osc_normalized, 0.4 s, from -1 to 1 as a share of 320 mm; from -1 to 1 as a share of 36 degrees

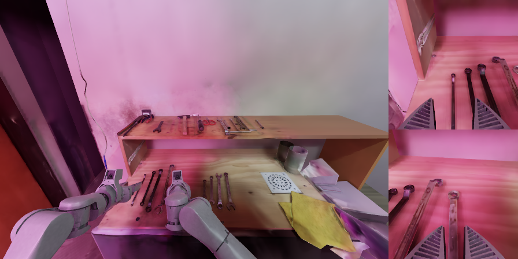R 616 109 38, 83 10 -54, 12 -99 1, 28. L 569 328 84, 84 0 -54, -1 -100 0, 59. Base. Camera 48 18 611, 91 1 -41, 1 -100 -1

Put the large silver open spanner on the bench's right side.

[-0.016, 0.004, 0.060, 0.005, 0.002, 0.005, 0.51, 0.000, 0.000, 0.000, 0.000, 0.000, 0.000, 0.01, 0.000, 0.000, 0.000]
